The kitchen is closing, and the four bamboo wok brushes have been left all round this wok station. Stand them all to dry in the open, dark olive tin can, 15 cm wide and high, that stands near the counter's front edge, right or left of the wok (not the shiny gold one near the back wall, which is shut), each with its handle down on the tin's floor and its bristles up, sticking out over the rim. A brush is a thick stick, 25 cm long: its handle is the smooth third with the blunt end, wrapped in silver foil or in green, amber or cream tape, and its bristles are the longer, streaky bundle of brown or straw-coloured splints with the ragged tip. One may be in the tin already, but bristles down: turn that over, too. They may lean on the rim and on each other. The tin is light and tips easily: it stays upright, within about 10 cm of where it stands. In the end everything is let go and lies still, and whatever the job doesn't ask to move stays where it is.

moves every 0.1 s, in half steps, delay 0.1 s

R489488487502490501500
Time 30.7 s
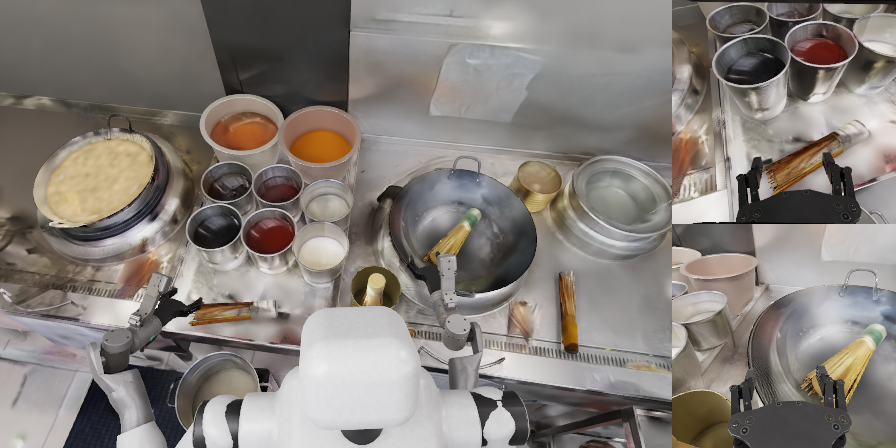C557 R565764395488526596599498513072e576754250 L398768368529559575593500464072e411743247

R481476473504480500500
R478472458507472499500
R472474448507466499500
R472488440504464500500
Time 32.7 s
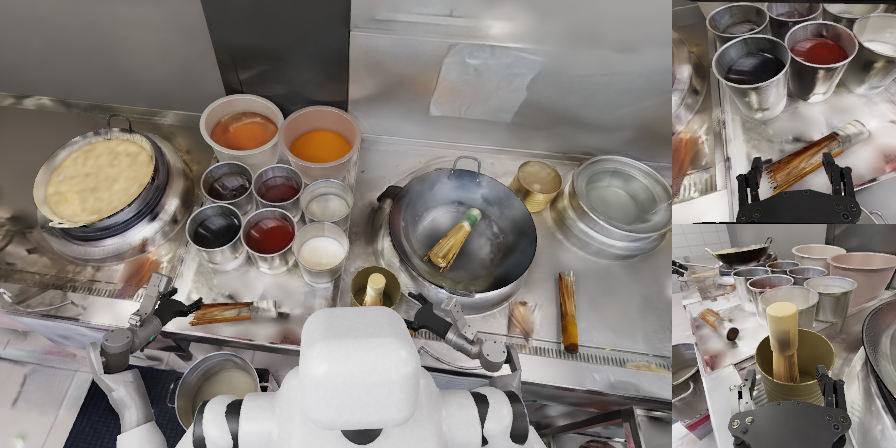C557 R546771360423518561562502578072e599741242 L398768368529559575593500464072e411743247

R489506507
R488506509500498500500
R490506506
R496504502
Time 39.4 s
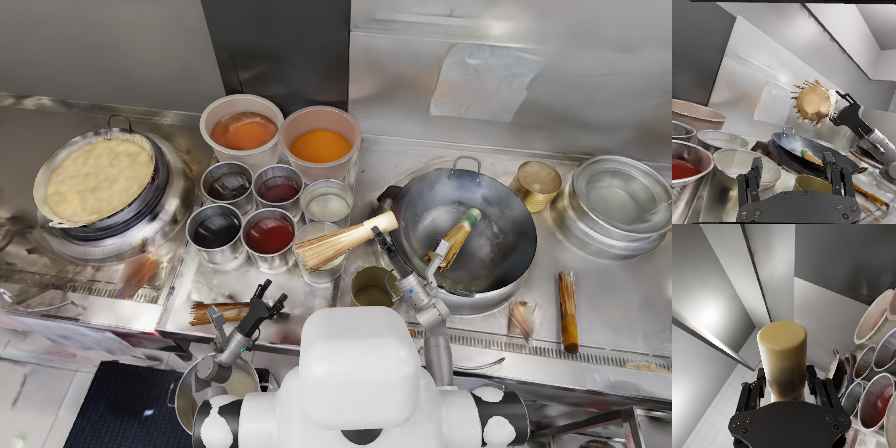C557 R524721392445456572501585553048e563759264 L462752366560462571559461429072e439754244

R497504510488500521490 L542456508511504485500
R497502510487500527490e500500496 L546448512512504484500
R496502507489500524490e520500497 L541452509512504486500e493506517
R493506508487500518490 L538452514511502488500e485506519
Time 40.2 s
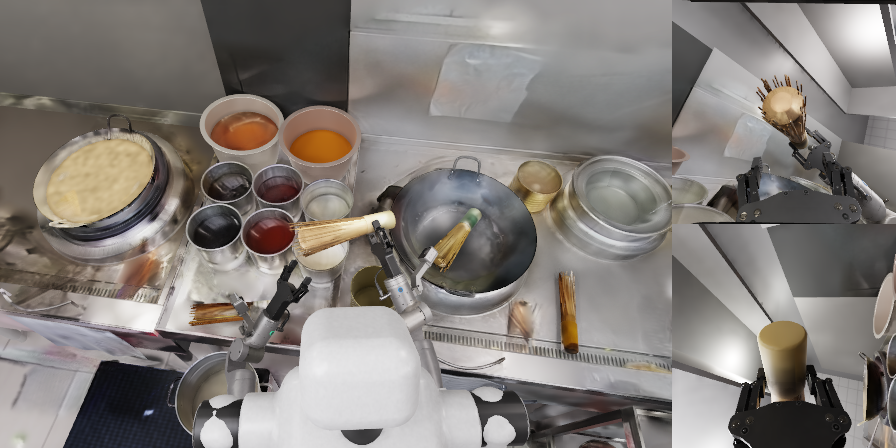C557 R524722396461455580472589536048e562759263 L479734371554442561548462421072e441757251

R492500507489500519490 L530456519507502492500e491508527
R498498503495500513490e520502505 L519474511
R500498504495500509490e536502509 L513478510
R494498503495500509490 L512478511502500497500
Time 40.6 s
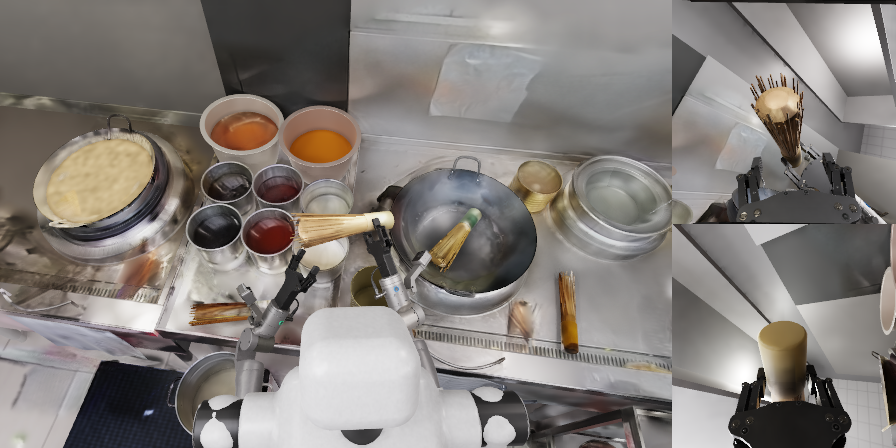C557 R523723397467457584461587530048e562759263 L483727375552438559546462420072e441759255

R494496503497500510490 L515476511
R498496503495500509490e528500511 L513482510e484502516
R500500504496500507490e542500515 L509486508501500498500e478500515
R493496501498498503490 L509488505
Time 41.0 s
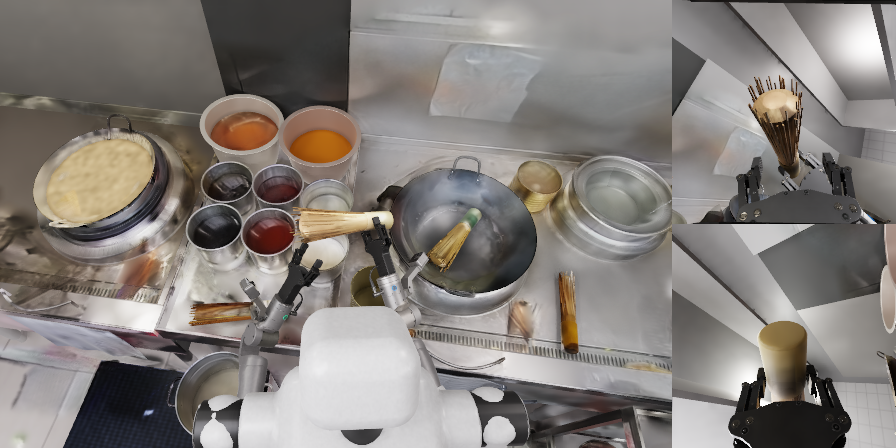C557 R523723398470458586456586526048e566759265 L485723377551437559546462420072e441759258

R496496500 L505490503503502499500
R500496500500500504490e524500511 L504492505
R499496502499502506490e529500514 L506494506
R496498502498500503490 L508494507
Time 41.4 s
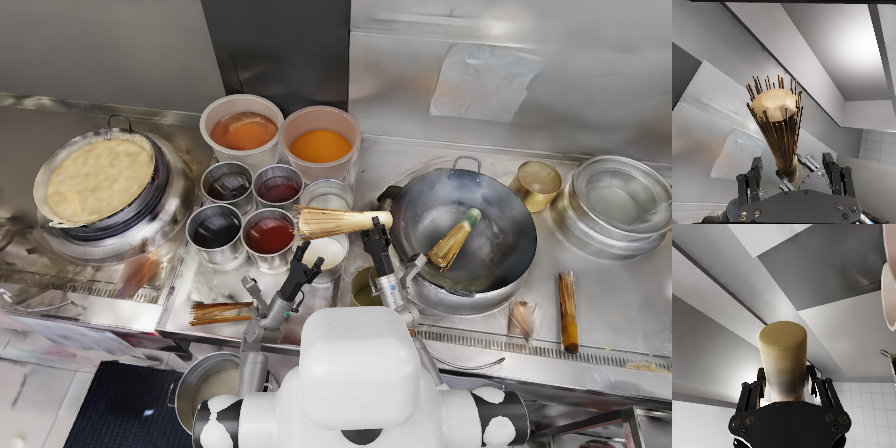C557 R522723399471458586453585525048e570759266 L486721378551436557545463419072e439760260

R497498501 L506496506e487500507
L504496505e486498504
hold
hold
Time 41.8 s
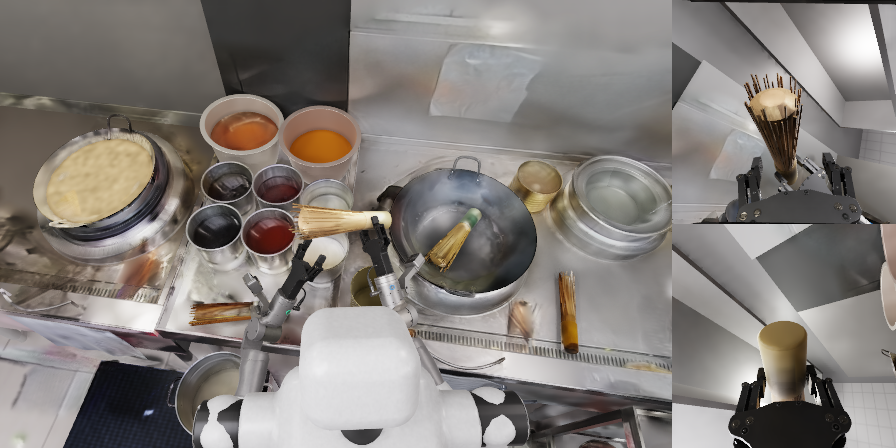C557 R522723399472459587452584524048e571759267 L487721379551436557545463419072e438760261

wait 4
L510486524498502499500
L516474546497504498500
L517468547
L510480526
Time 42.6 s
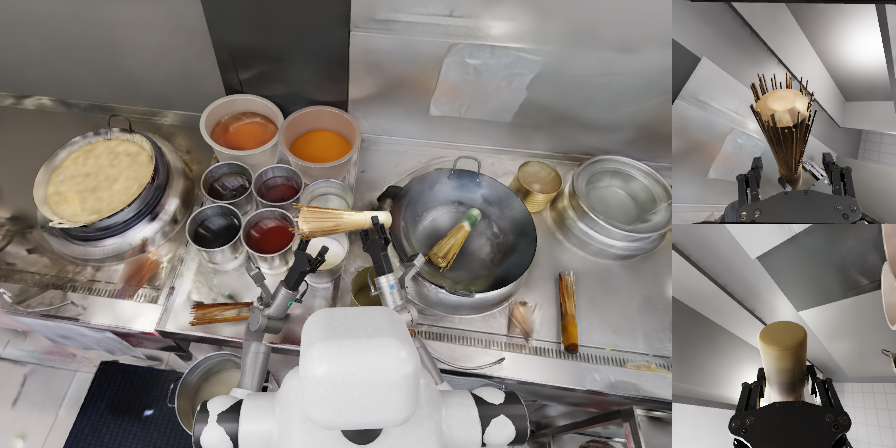C557 R522722399472459586452584524048e571759267 L489718385552437558543461419072e439761266

L522474526
L535460536
L531460527e501502542
L517476514e490498529
